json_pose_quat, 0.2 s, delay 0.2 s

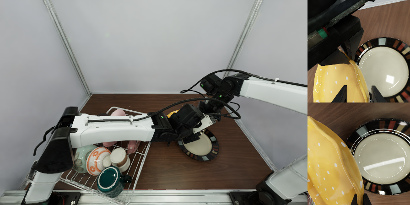R 284 -221 159, 13 25 -96, -39 -88 -28, 5. L 234 -176 172, 53 -62 -58, -84 -31 -44, 31. Camera -87 6 582, 77 0 -63, 0 -100 0
{"right": {"position": [0.284, -0.221, 0.159], "rotation": [0.135, -0.968, 0.206, -0.038], "gripper": 0.005}, "left": {"position": [0.234, -0.176, 0.172], "rotation": [0.066, 0.670, -0.583, 0.455], "gripper": 0.031}}

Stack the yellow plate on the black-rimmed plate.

{"right": {"position": [0.291, -0.225, 0.162], "rotation": [0.123, -0.970, 0.202, -0.058], "gripper": 0.000}, "left": {"position": [0.226, -0.156, 0.156], "rotation": [0.048, 0.684, -0.597, 0.416], "gripper": 0.032}}
